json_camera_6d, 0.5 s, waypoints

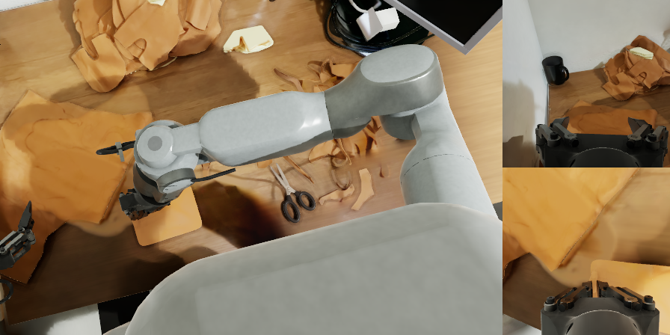R -230 100 1067, -35 41 84, 87 -20 46, 9. L -399 59 857, -2 -71 71, 100 0 3, 89. Camera 1082, 0 -18 -98
{"right": {"position": [-0.230, 0.100, 1.067], "rotation": [-0.353, -0.891, 0.285, 0.866, -0.197, 0.459], "gripper": 0.009}, "left": {"position": [-0.399, 0.059, 0.857], "rotation": [0.017, -0.708, -0.706, 1.000, -0.005, 0.029], "gripper": 0.089}}

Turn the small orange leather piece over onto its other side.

{"right": {"position": [-0.223, 0.099, 1.036], "rotation": [-0.332, -0.898, 0.289, 0.876, -0.179, 0.448], "gripper": 0.000}, "left": {"position": [-0.399, 0.059, 0.857], "rotation": [0.017, -0.708, -0.706, 1.000, -0.005, 0.029], "gripper": 0.089}}
